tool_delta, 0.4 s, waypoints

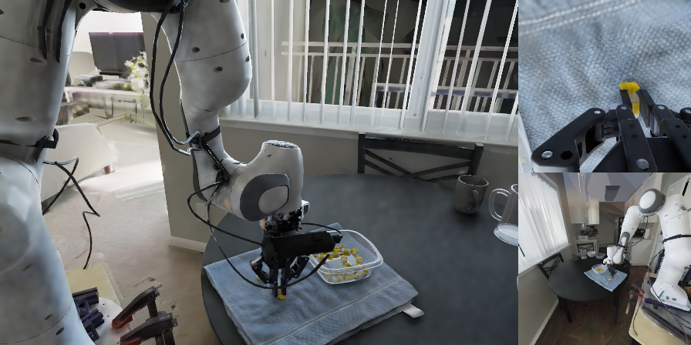R 45 571 608, 1 100 -7, -97 0 -26, 13. Camera 602, 0 42 91, 100 0 0

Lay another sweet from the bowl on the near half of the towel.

R500501498500500500487
